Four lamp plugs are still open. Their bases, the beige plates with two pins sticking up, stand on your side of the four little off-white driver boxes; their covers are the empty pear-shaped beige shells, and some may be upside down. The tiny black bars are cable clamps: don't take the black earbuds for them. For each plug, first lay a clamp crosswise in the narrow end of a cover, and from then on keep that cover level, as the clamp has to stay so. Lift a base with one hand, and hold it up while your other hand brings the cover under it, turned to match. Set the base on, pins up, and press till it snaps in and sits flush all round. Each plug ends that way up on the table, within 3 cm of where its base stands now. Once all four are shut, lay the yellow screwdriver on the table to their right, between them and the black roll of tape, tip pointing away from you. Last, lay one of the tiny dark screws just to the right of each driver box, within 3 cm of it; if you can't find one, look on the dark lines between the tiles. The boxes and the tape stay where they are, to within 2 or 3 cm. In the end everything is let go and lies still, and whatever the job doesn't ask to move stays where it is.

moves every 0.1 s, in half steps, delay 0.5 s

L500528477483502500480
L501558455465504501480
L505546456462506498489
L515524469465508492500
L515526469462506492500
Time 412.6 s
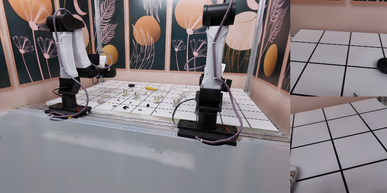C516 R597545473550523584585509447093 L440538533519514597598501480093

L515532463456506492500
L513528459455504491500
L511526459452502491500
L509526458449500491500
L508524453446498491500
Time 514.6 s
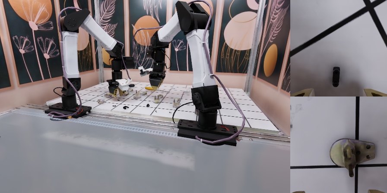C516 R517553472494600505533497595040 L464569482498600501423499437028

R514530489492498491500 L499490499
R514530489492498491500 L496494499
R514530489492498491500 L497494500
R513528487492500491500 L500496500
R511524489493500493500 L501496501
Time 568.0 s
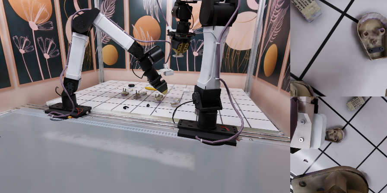C516 R542508456497598520592495539013 L526556466552585511520501402060

R492646552492504497490 L445504584500550506500
R494646551493504498490 L461494583503542500500
R494638542496504499490 L475496566504532496500
R495632538497504500490 L485500554506524494500
R495614527497502500490 L495510521503514497500
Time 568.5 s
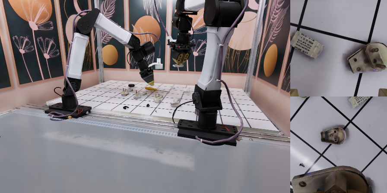C516 R542519455497598521592495539013 L515552486546589498491502400050

R497598520497502500490 L506514497499508501500
R496570515500500500490 L510508490
R496554510501498499490 L509504492
R498534510500498500490 L509498492
R503518509496502499490 L509496492
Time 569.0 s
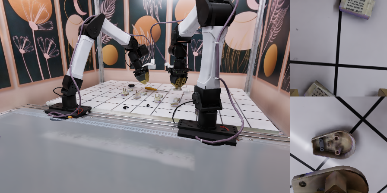C516 R542548456500600506593498538013 L507554506542590493473506404050

R501512510 L509496492
R498508510 L509496492
R498504513 L507496493
R498504513 L506496497
R498504513 L503496497
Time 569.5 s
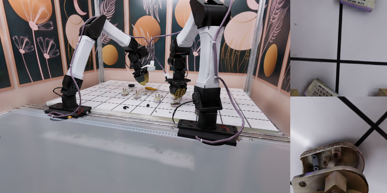C516 R542562455501600502593499538013 L506556507541591493471505404050

R498504513 L503498497
R500502511 L500498497
R500498508 L499500496
R500498506
R501500504
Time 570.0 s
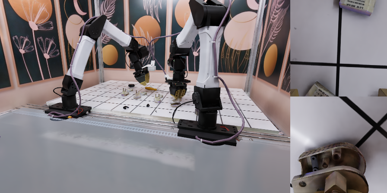C516 R543563455501600500593499538013 L507556506541591493471506405050

hold
hold
hold
hold
R500506497497494500490 L498500510497498500500
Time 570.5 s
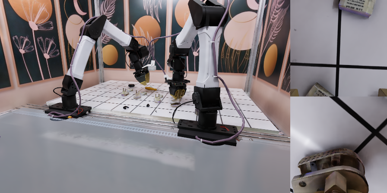C516 R542563456501600500593499537013 L507556506542591492470505405050

R500512494496490499490 L498500521493498501500
R502516493493492498490 L499504551494492503500
R502518490493492498490 L499506574497488506500
R502520490493492498490 L491512597497478508500
R502520490492494500490 L487514607498472510500
R502522490497494500490 L487514602498472510500
R502522490503494500490 L486514595497472511500
R509558446483494497490 L487512588498476510500
R518592401462494492490 L487510582498478510500
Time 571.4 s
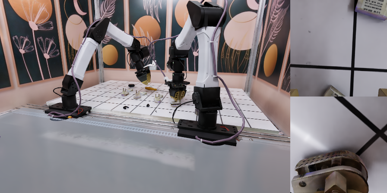C516 R542566455502600497592500538013 L509556513542590491472503404050

R517582405463494494490 L492506572501484504500
R517576411463494494490 L498502566504488499500
R506526466490494498490 L494520548506490500500
R496482515514494503490 L494540537506492500500
R497472514511494503490 L493536521501494501500
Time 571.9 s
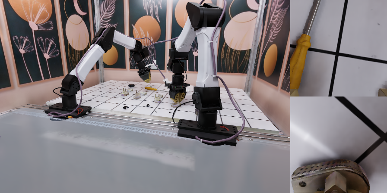C516 R543568455502600497592500539013 L511557532542591495484503401050

R497464506507494502490 L493528515500496503500
R499466504507494502490 L493520515
R500468500504496501490 L493512515
R502478490 L494508517
R502484487 L494508517
